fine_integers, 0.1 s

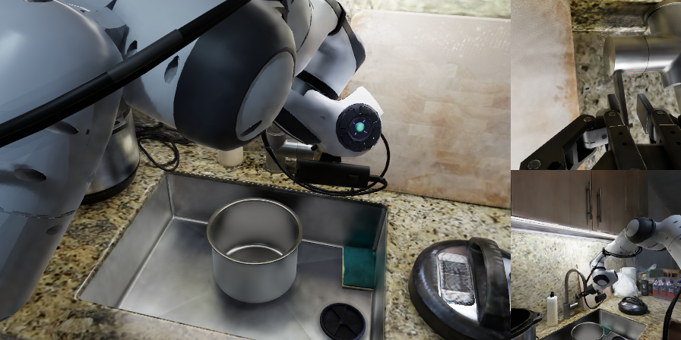R 782 -155 276, 77 34 -54, -33 94 12, 24. Camera -55 -287 787, 77 25 -59, 31 -95 0
78153,-15460,27637,-2964,21337,3253,2369

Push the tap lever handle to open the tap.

79945,-14930,27319,-2863,21289,3245,1594
